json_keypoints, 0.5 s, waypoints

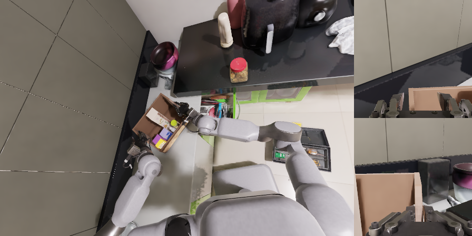R 645 261 41, 76 64 -15, 64 -77 -1, 11. L 454 483 148, 73 54 -41, 60 -80 1, 51. Camera 149 -43 848, 41 31 -86, -13 -91 -39
{"right": {"points": [553.8, 184.7, 58.7, 634.8, 272.8, 41.3, 654.7, 249.0, 41.1]}, "left": {"points": [366.0, 417.6, 197.1, 475.4, 453.9, 148.3, 432.7, 511.2, 147.4]}}

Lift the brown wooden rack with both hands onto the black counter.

{"right": {"points": [564.5, 178.7, 46.7, 650.5, 260.2, 25.6, 663.0, 244.6, 25.6]}, "left": {"points": [370.6, 415.2, 136.2, 477.8, 454.8, 85.5, 434.3, 510.2, 85.6]}}
